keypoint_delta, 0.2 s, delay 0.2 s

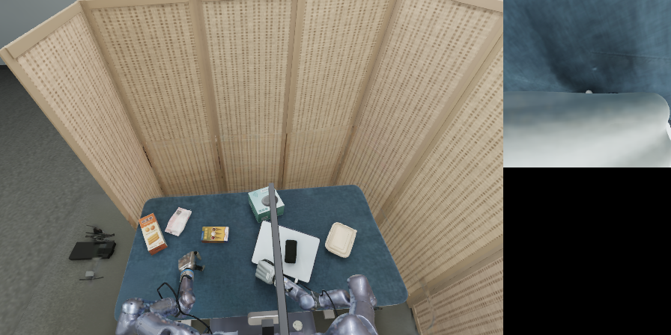R 49 1258 444, 13 98 18, -93 6 37, 13, tips -21 99 108, -41 114 136, -45 75 100, -54 73 77, -71 74 70. L -287 1236 482, 56 78 26, -48 5 87, 37, tips -2 93 119, 15 125 148, 22 79 88, 35 79 70, 53 83 64. Camera 1276, -2 74 68, 100 3 0

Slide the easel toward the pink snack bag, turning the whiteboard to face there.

R445499519489500503513498496i500500500 L500500500502500496497501504t500500500i500500500
